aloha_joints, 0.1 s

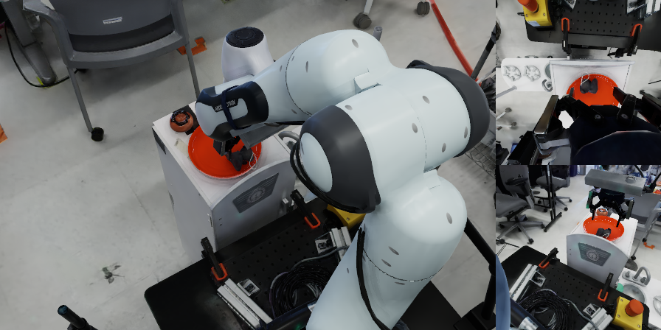R joints 24 -2 -27 -144 -1 142 -10, 460 -21 79, -1 2 -100, -13 99 2, 88. Camera -154 296 1068, 48 -26 -84, -47 -88 0
[0.423, -0.029, -0.478, -2.507, -0.013, 2.477, -0.177, 1.00]

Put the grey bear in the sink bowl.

[0.425, -0.019, -0.476, -2.497, -0.034, 2.490, -0.152, 1.00]
